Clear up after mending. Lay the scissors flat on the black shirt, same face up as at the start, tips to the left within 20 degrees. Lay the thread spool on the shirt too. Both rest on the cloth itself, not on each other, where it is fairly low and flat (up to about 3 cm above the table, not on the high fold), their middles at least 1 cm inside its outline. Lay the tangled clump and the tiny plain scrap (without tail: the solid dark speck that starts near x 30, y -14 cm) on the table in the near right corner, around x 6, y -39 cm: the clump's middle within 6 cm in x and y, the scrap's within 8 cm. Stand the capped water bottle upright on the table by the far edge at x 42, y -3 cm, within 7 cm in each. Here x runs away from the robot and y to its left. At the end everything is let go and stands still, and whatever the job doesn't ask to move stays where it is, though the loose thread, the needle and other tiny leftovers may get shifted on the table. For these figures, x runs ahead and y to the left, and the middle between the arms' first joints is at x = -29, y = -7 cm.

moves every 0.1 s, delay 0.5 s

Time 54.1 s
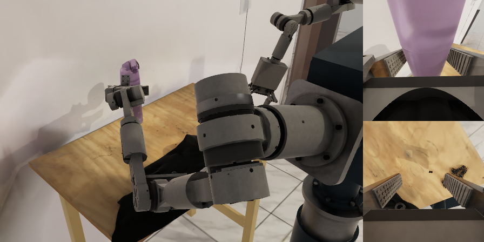C533 R562674531470595497595531509078e646584576 L451649530500537593600501499069e478641389

L500503500500500500514e492498496
L500500500500500500513e492497496
L499501499499500500511
L500500500500500500506
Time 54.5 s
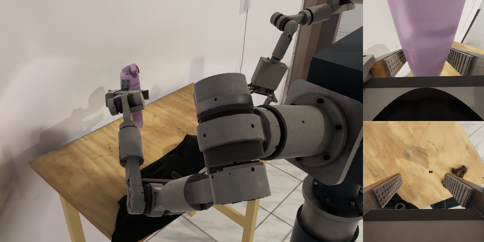C533 R562674531470595497595531509078e646584576 L451653530500537593600500500069e476641387

hold
hold
hold
L500499494
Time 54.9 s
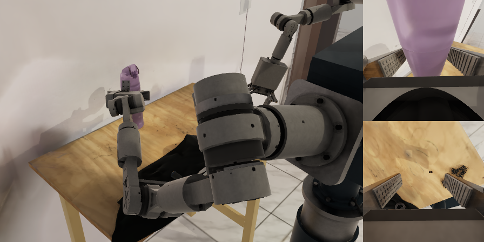C533 R562674531470595497595531509078e646584576 L451653530500537593600500500076e474641386

L500498489
L499498487
L499498487e490502485
L500496487e489500485
L499496488
L500497493
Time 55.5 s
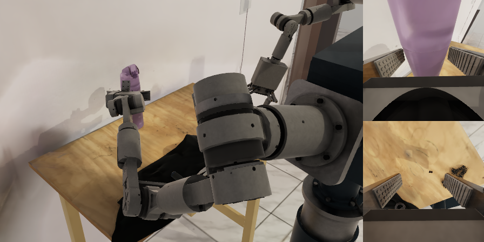C533 R562674531470595497595531509078e646584576 L452653529501537593600500499078e474641385

L500496494
L500493492
L500491490e491498491
L499491490e490497491
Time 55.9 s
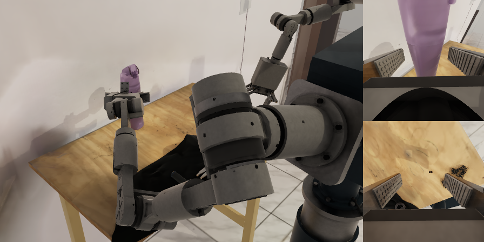C533 R562674531470595497595531509078e646584576 L452651523501537593600500499078e471642379

L498491491
L500491491
L500490491
L499491491
